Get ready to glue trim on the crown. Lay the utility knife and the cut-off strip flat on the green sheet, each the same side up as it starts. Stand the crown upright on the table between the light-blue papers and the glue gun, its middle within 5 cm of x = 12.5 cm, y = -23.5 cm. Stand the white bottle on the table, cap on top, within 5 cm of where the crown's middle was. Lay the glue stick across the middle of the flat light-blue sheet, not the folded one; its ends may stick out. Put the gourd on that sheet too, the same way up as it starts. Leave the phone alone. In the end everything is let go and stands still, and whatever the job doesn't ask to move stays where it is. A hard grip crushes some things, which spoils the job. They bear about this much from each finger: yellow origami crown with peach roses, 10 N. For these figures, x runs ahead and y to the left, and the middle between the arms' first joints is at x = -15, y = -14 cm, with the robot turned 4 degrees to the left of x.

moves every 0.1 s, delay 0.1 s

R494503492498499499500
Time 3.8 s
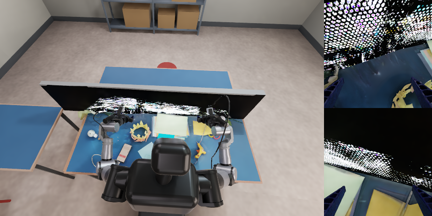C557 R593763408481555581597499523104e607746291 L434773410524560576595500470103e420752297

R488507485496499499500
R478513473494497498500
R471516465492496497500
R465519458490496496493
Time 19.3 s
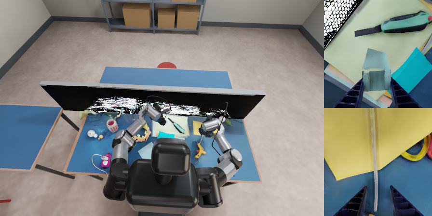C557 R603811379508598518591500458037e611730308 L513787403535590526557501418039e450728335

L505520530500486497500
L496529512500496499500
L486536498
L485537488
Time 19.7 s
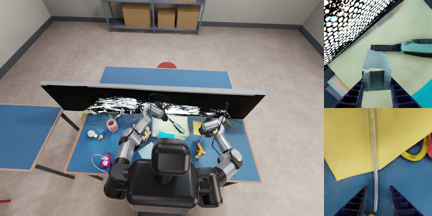C557 R603811379508598518591500458037e611730308 L516795414534588533569500428039e460726336

L482536485
L484533486
L483529485
L482526484
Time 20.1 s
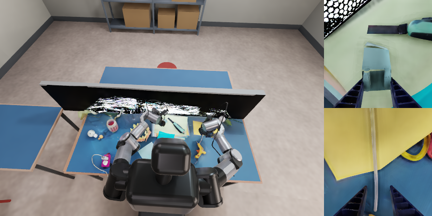C557 R603811379508598518591500458037e611730308 L510809408534588533569500428039e454734332

L483518485
L485511486
L491505493e486502497
L496503497e494498501
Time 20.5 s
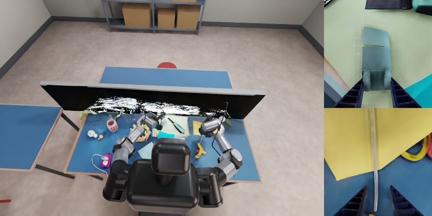C557 R603811379508598518591500458037e611730308 L504815403534588532570499428039e447740327

hold
hold
hold
hold
hold
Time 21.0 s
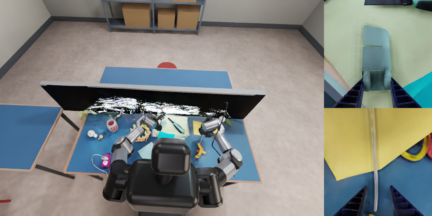C557 R603811379508598518591500458037e611730308 L503816402534588532569500428039e446740327

hold
hold
L500499500500500500521
L500499500500500500521
L500487500500500500513
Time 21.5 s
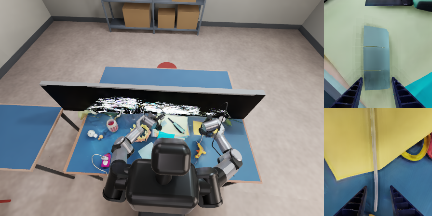C557 R603811379508598518591500458037e611730308 L503815402534588533570500428052e445739327

L500474500
L501458502
L502450502
L498446502
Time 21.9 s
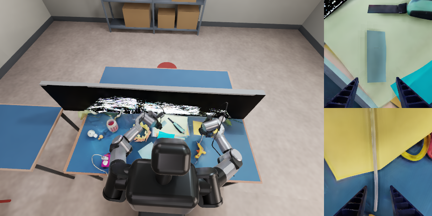C557 R603811379508598518591500458037e611730308 L503804402533589532570499428059e442736329

L495447500
L480453498500500501500
L469457495500500503500
L453471493500499504500
